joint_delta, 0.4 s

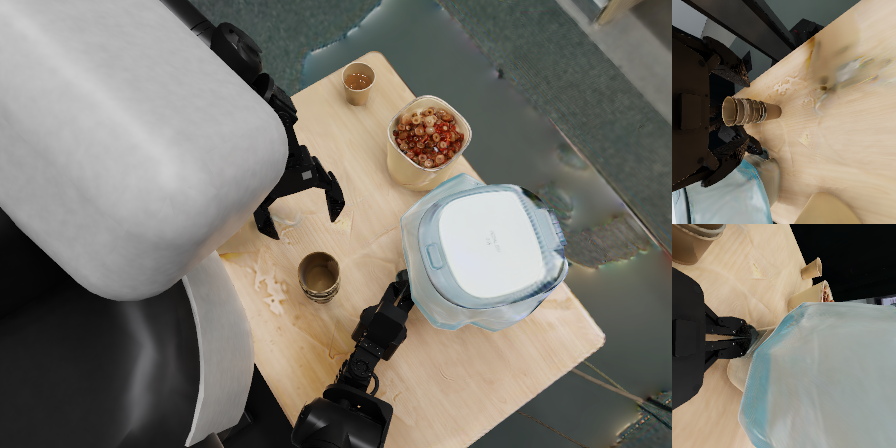R joints 11 -20 37 -77 -14 -7 -8, 348 -83 39, 77 35 -54, 41 -91 0, 0. L joints -47 59 -91 -125 -166 -34 35, 228 79 168, -13 -48 -87, 97 -26 0, 92. Camera 130 -164 1041, 16 25 -95, 83 -55 0

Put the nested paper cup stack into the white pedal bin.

R493514506550506477507500 L527389455614496515439499
